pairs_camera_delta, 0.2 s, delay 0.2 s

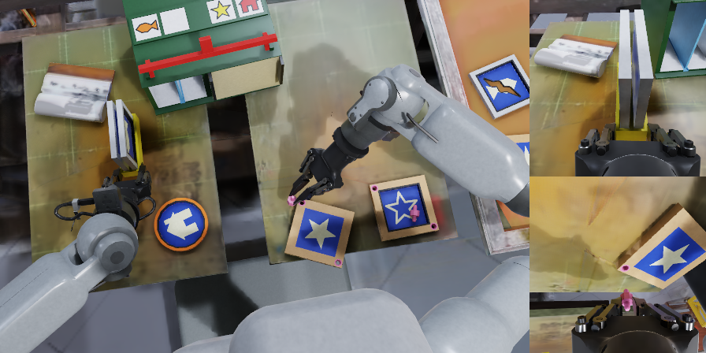R 59 44 1115, -55 59 60, 44 81 -39, 17. L -276 -19 1150, -9 -48 87, 99 -14 3, 41. Camera 1153, 0 -24 -97

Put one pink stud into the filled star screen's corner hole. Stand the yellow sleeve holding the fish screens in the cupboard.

R: position x=+56 y=+55 z=-9 rotation rx=+12.9 ry=-6.5 rz=-24.0 grip=-15 | L: position x=+0 y=+0 z=+0 rotation rx=+0.1 ry=+0.0 rz=+0.0 grip=-41
